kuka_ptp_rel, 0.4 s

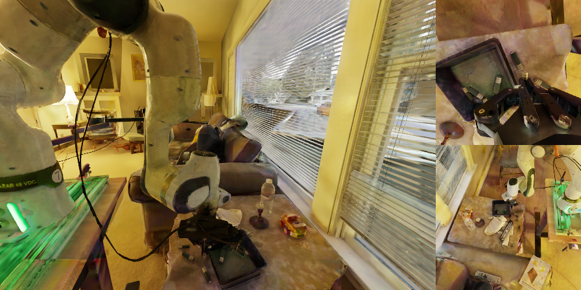R joints -17 49 0 -130 -54 180 -37, 437 -50 89, 1 1 -100, -97 26 -1, 10. Camera 357 -489 587, 24 93 -28, 97 -25 2

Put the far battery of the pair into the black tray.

PTP_REL {A1 -6.02, A2 5.35, A3 6.51, A4 10.05, A5 3.68, A6 -7.53, A7 -9.52}
GRIP(0.0)
